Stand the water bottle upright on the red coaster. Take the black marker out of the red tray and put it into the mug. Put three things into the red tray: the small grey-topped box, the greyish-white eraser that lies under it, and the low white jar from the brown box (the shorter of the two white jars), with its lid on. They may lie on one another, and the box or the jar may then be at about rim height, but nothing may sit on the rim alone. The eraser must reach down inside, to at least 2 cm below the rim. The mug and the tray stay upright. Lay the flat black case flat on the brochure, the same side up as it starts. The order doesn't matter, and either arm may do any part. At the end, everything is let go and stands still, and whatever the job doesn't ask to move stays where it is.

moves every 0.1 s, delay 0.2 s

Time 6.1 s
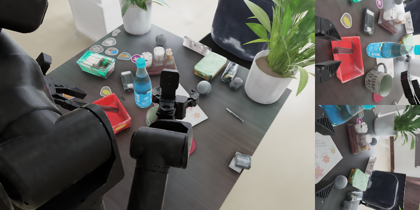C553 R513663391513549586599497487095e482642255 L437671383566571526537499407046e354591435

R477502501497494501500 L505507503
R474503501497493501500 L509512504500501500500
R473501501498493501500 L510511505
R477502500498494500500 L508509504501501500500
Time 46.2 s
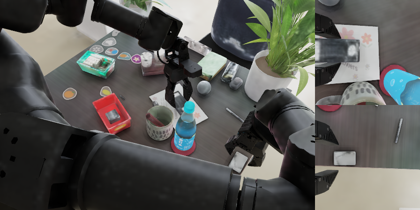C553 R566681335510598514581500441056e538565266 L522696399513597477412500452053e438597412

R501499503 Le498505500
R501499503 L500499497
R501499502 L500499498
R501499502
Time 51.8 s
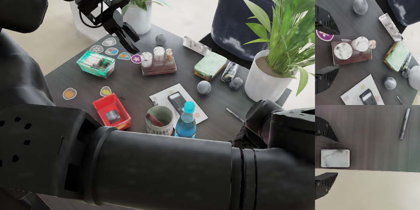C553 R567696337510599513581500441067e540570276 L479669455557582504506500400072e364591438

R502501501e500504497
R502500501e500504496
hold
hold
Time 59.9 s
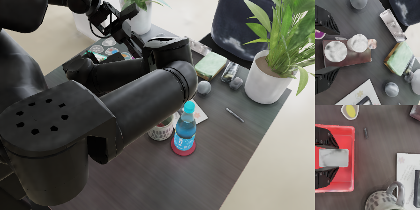C553 R455689384515598510553500415040e509595342 L487680455558582504506501400072e372597438

R501506500 L503509499
R500506500 L503509499
R500504500 L501506499
R500502500 L499504498
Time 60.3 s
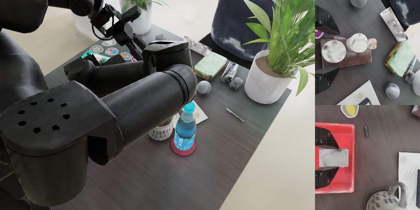C553 R455691384515599509553500415040e509597341 L489683455558582504506501400072e374598438

L499503498
L499503498
L499503498
L499503498
L500502499
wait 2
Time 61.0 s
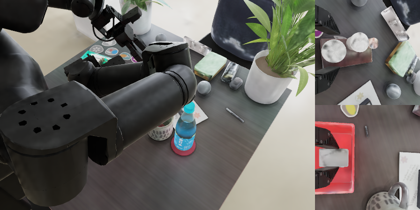C553 R455692384515598509553500415040e508597341 L489684454557582504506500400072e375599438

hold
hold
R500500500500501500514 L500500500499500500460
R500500500500501500514 L500500500499500500460
R500500500500500500512 L500500500500500500460
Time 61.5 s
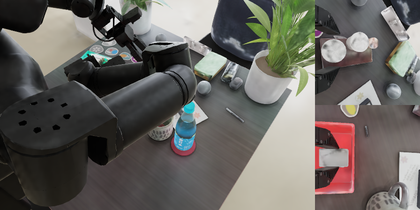C553 R455692384515598509553500415040e508597341 L489684454557582503506500400063e375599438

R500500500500500500506 L500500500500500500460
L500500500500500500460
L500500500500500500460
hold
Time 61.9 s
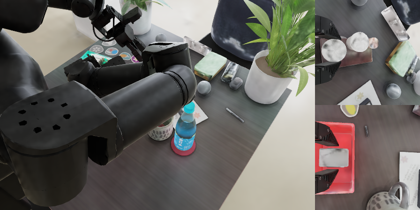C553 R455692384515598509553500415053e509596341 L489684454557582503506500400049e375599438

hold
R500485500
R500470500
R499474502
R505468495 L497486493
R510456485 L494473487
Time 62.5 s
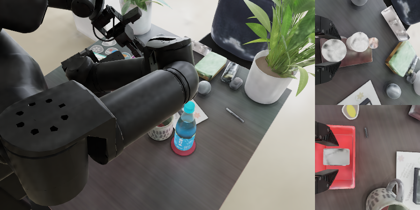C553 R455684384515598509553500415053e511592341 L489684454557582503506500400049e374598438

R516464481501497500500 L494468481501499499490
R519481476501495500500 L493473476
R521489472500495500500 L490479471500500499490
R513493482500497500500e514480488 L495485483
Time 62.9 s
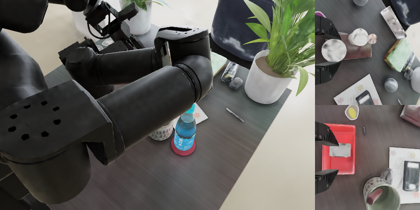C553 R461672376515598510555500417053e518585337 L484675446556583504508500400049e369595438

R514494482500497500500e513478488 L494487483500499499490
R519492476500496499500 L490487476
R523492470499496500500 L488486470500499499490
R514495480 L492490480
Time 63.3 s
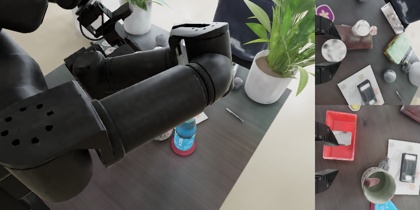C553 R467669367514598510559500419053e525578330 L481670438557582505510500400049e364594437

R515494480500498500500 L492493480
R517493475501496500500e514479474 L490493475501499499490
R521492471500496500500e516476467 L487493467500499500490
R516494480 L492496477
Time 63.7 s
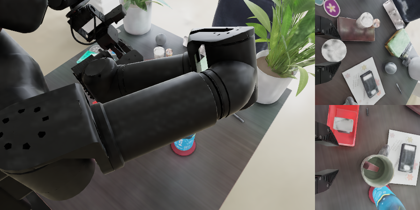C553 R474667358513599511563501422053e531573319 L476667428557582507511500401049e359593436

R513496485500499499500 L491499478500499500490
R512496483501498500500 L487500473
R513495479500497500500 L484501463499500500490
R509496487 L491500478
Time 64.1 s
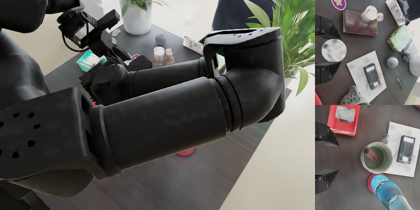C553 R480665350513598512566500424053e536567310 L472666418557582508513501401049e356593435

R503498496 L491503478499499500490
L488504474
L484506463499499500490
L490503478
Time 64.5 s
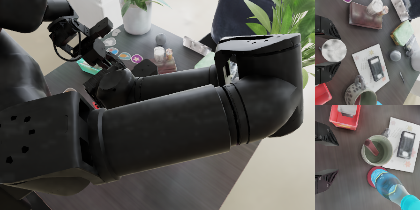C553 R482664347513598511566500425053e537565304 L467667407557582509515500401049e354594434

L490504477
L489505477
L487507471499500500490
L490506477
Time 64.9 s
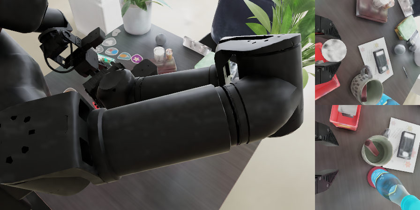C553 R482664347513598512567500425053e537565304 L463669399557582510516501401049e352596433

L492505481499499501490e504503501
L494503485e504502501
L496502488
L497501491
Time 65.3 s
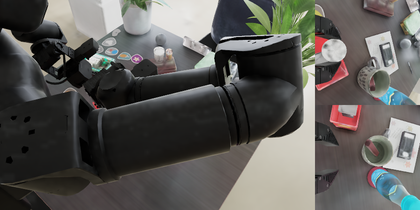C553 R482664347513598512567500425053e537565304 L459671390556582510518500402049e353598432

L497502492
L498501493
L497501493
L497501493
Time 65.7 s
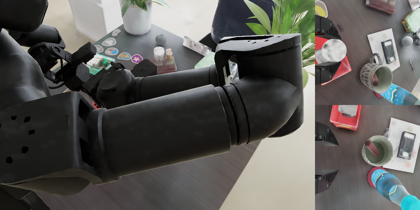C553 R482664347513598512567500425053e537565304 L458672387556582510518500402049e353599432

L498501494500499499490
L499500496
L499500497
hold
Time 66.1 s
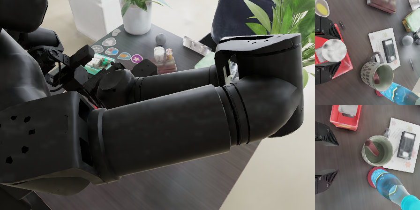C553 R482664347513598512567500425053e537565304 L457673385557582511519500402049e353601432

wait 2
L500507500
L500514500
L498516499
L498510499
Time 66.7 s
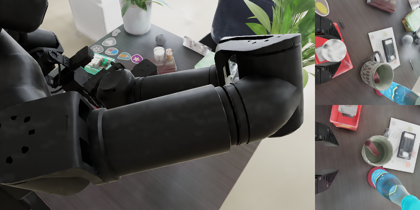C553 R482664347513598512567500425053e537565304 L457675385557581511519500402049e353601432

L499508500
L500508500
L499508500
L499508500
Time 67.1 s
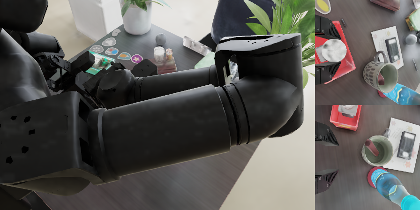C553 R482664347513598512567500425053e537565304 L457679385557581511519500402049e353603431

L499508500
L499508500
L499506500
L499503500
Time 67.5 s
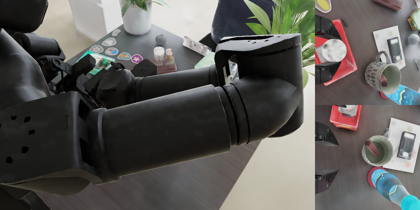C553 R482664347513598512567500425053e537565304 L457681385557581511519500402049e354604431

hold
hold
hold
L500501500500500501518
L500501500500500501518
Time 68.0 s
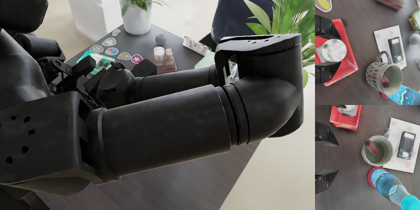C553 R482664347513598512567500425053e537565304 L457682385557582511519500402049e354604431

L501500501500500500516
L501499501500500500507
hold
hold
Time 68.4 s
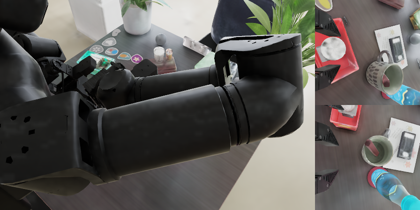C553 R482664347513598512567500425053e537565304 L457682385556582510519500402065e354604431

hold
hold
L493489500
L485478500
L479468506
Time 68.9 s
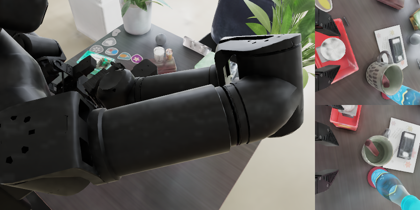C553 R482664347513598512567500425053e537565304 L456681385556582510519500402066e351602430

L476464512
L477463519
L479464523
L483469524
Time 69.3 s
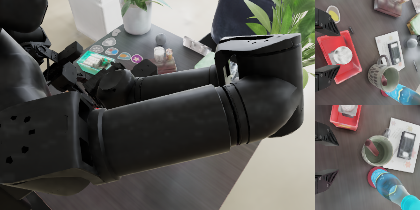C553 R482664347513598512567500425053e537565304 L446668389556583509518499402066e339589426

L486474523
L493486513
L499495505
hold
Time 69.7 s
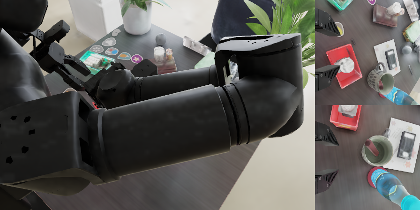C553 R482664347513598512567500425053e537565304 L440658398556582511519500402066e327578418

hold
hold
hold
hold
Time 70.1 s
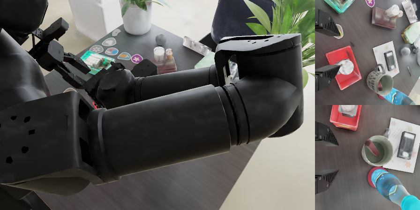C553 R482664347513598512567500425053e537565304 L440658397556582511519500402066e326577417

hold
hold
hold
hold
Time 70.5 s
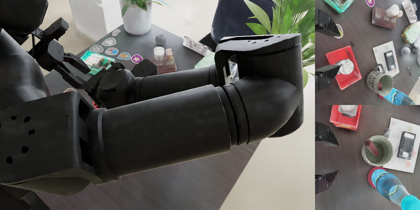C553 R482664347513598512567500425053e537565304 L440658397556582510519500402066e326577417

hold
hold
hold
hold
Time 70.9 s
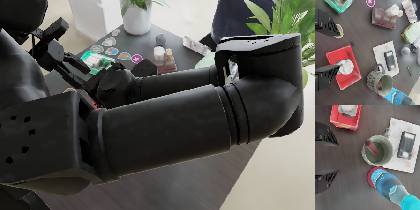C553 R482664347513598512567500425053e537565304 L440658397556582510519500402066e326577417

done
